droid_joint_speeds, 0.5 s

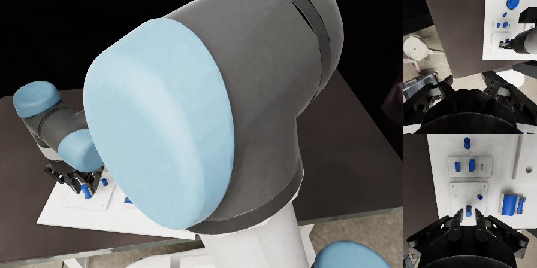R joints -140 -66 108 -132 -90 56, 344 218 54, 0 0 -100, -26 -96 0, 30. L joints -172 -113 122 -100 -90 24, 299 430 251, 0 0 -100, -26 -96 0, 85. Camera -127 -14 708, 67 -8 -74, -15 -99 -2

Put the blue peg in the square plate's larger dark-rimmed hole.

[-0.17, -0.59, 0.33, 0.27, -0.01, -0.17, 0.01, 0.00, 0.00, 0.00, 0.00, 0.00, 0.00, 0.00]
